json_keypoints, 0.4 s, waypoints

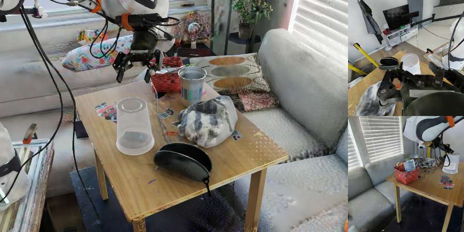R 433 13 178, -34 -83 -45, -87 45 -17, 88. Camera 417 -823 647, 13 80 -58, 99 -16 0
{"arm": {"points": [473.6, 112.3, 232.1, 479.8, -11.4, 187.7, 385.7, 37.5, 168.9]}}

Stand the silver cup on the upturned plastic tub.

{"arm": {"points": [535.0, 90.2, 267.3, 495.8, -13.1, 195.7, 434.6, 75.4, 183.4]}}
